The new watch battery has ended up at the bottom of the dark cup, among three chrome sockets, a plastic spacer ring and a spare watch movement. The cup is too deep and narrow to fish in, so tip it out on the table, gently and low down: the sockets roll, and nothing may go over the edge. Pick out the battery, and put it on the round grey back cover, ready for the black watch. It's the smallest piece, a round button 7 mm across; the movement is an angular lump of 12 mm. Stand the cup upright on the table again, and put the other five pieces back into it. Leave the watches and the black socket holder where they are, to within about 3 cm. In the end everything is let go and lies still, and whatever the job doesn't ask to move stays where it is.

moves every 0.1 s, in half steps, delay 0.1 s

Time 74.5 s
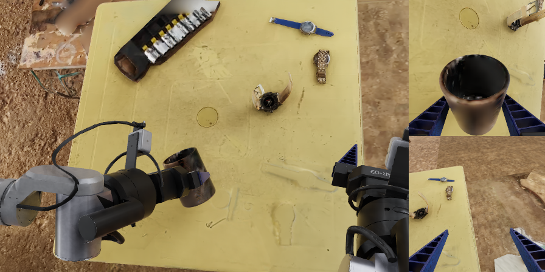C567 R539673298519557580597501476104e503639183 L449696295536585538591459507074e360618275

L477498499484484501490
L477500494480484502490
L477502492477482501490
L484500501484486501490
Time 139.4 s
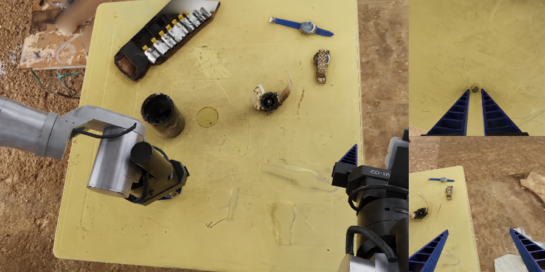C567 R539673298519557580597501476104e503639183 L434713290500600500590500544016e380603299

L500500500500500500491
L500500500500500500491
L500500500500500500491
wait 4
L500484506
L500466513
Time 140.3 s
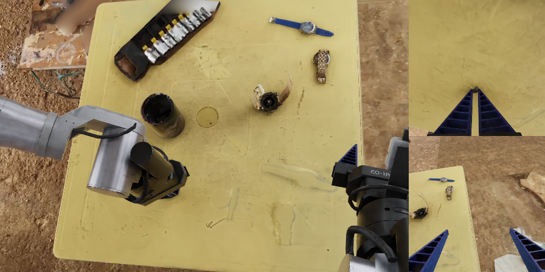C567 R539673298519557580597501476104e503639183 L433713290500600500590500544010e380602299

L501442537
L498426555
L497424572
L499428573
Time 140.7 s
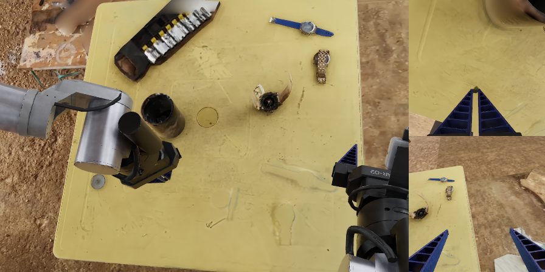C567 R539673298519557580597501476104e503639183 L432701298500600499590501544010e377594302

L497432580
L497434585
L493438588
L493440588
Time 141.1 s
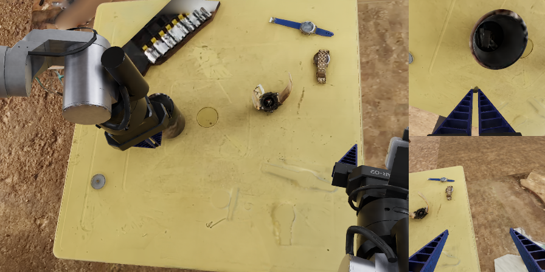C567 R539673298519557580597501476104e503639183 L431688314500600499590501543010e375584304

L493442588
L494442590
L498466555
L501490518
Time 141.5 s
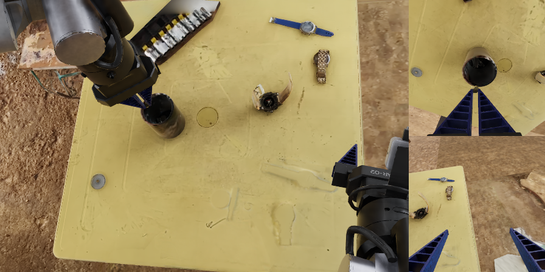C567 R539673298519557580597501476104e503639183 L429677331500600500590500543010e376580305

hold
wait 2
L504528501e511516501
L509590503e532552501
L504636501e544580495
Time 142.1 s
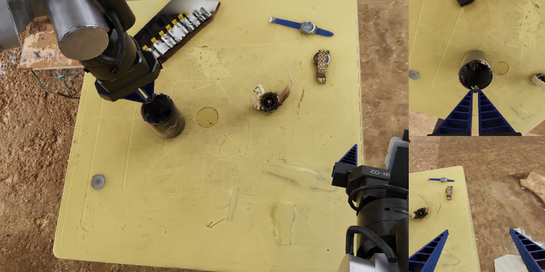C567 R539673298519557580597501476104e503639183 L431681333501600501590499543010e378582305

L494618494e535568491
L491554499e515530493
L495510504
hold
